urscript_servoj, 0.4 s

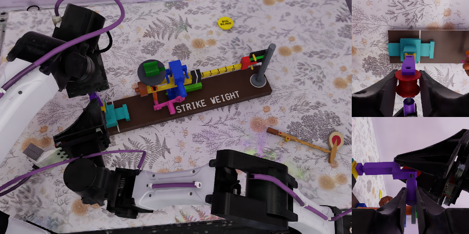R joints 77 130 88 41 62 -88, 278 179 192, 96 26 -1, 1 0 100, 14. L joints -26 92 86 -60 -18 -33, 333 187 184, 49 10 -87, 20 -98 0, 29. Camera -47 19 813, 42 -2 -91, -7 -100 -1
servoj([1.3512, 2.2705, 1.5283, 0.7095, 1.0873, -1.5398]) # right
rq_move(213) # right
servoj([-0.4494, 1.6033, 1.5092, -1.0533, -0.3091, -0.5692]) # left
rq_move(170) # left

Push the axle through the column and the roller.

servoj([1.3500, 2.2706, 1.5284, 0.7083, 1.0845, -1.5454]) # right
rq_move(255) # right
rq_move(129) # left
